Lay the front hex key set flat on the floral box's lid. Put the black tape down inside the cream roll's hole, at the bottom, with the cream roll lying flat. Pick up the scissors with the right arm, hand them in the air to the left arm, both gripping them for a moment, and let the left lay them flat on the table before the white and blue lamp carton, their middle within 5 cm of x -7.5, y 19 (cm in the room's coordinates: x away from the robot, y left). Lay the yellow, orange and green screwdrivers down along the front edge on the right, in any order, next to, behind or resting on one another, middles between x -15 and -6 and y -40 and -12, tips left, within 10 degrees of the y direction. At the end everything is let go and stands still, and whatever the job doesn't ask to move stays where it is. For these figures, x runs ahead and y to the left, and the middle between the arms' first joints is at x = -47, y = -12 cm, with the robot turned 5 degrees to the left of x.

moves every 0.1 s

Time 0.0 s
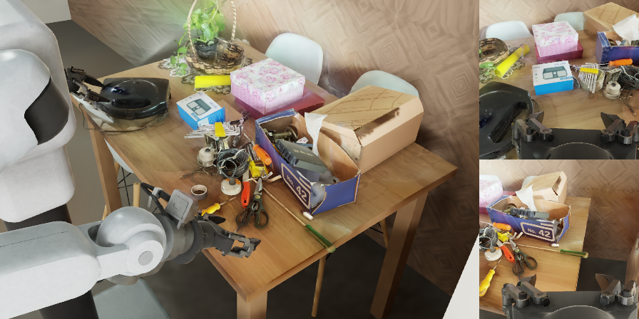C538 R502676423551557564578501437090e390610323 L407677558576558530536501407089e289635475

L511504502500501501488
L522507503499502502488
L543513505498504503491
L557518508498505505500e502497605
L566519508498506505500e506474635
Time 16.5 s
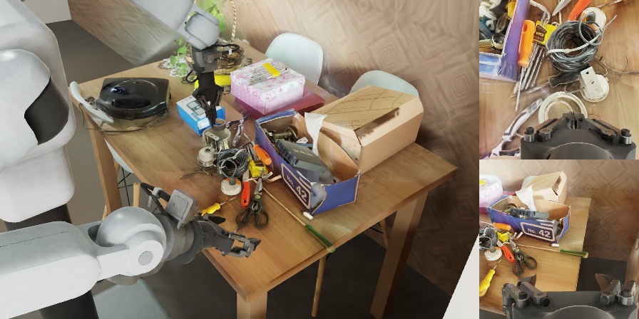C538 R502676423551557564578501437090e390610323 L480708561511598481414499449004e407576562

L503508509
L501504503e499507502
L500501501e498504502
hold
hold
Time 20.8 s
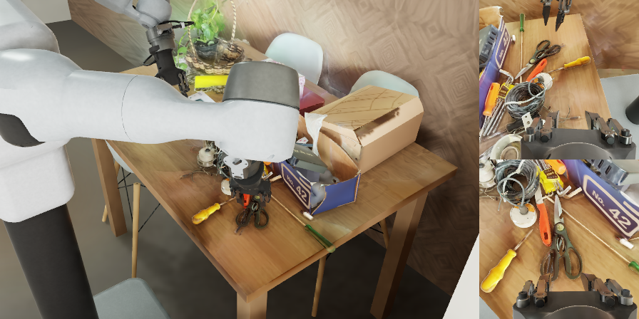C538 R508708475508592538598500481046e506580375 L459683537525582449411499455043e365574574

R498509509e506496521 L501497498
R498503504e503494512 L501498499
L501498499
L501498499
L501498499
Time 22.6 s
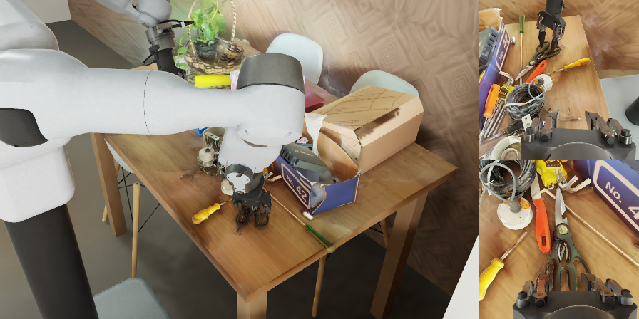C538 R509725483509592537598498481046e510587393 L459682536525582449411499455043e365574574

R497505499
R498502499500500501460
R499501499500500501460
R500501499500500500464
R500501499499500500464
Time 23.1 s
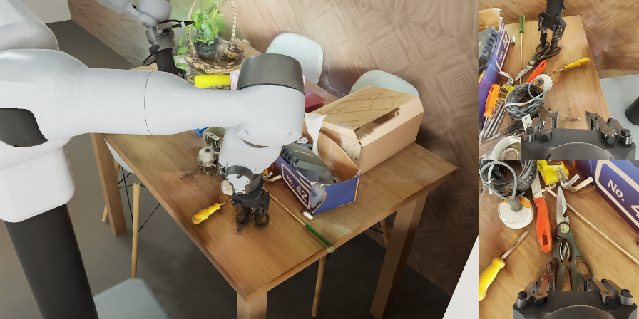C538 R509726483508592537598499482036e510587393 L459682536525582449411499455043e365574574

R499501499499500500464
R499494497
R498487496
R499477495
R501470495
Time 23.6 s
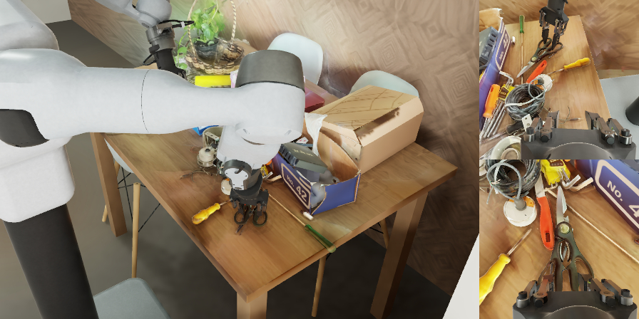C538 R507721480507593536598499482036e510584390 L459682536525582449411499455043e365574574

R501465494
R500462493
R500470495
R501478498
R501489499e498488498
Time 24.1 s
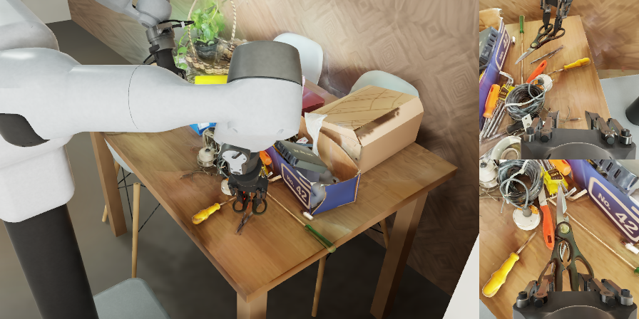C538 R507709477508593536598499481036e508577382 L459682536525582449411499455043e365574574

R502494501e499491502
R501497502
R500497503
R500498502
R500498502
R500498502
R499498501
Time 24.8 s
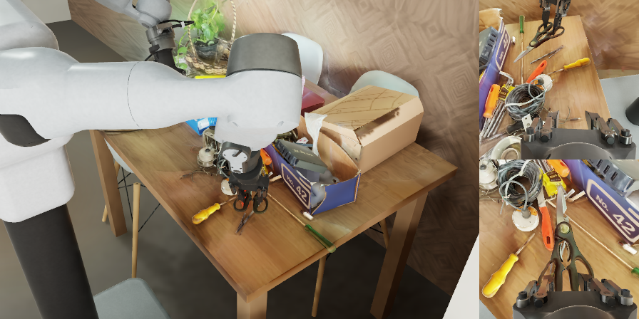C538 R507708477508593536598499482036e508575382 L459682536525582449411499455043e365574574

R499499501
hold
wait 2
R494495506500496500490 L507501490500501500500
R487491512500492500490 L514502481
R474481525500484501490 L514502476500503500500
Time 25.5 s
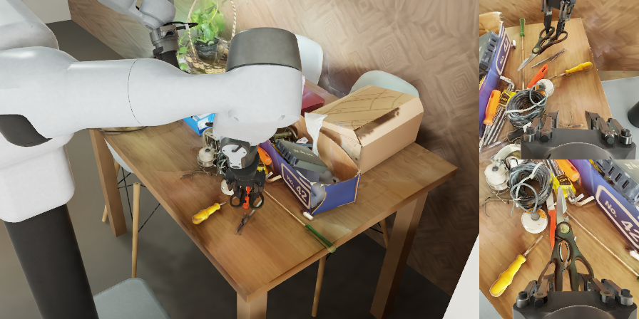C538 R503705480504593537599500490036e508573386 L463682532525582449410500456043e369574574

R464474535499478501490e500472539 L511503480
R459473544499475500490e498468553 L507502489e507506500
R457478544499473499490 L501502496e501506501
R460486540499475499490 L499501499
R464491537499478500490e490482555
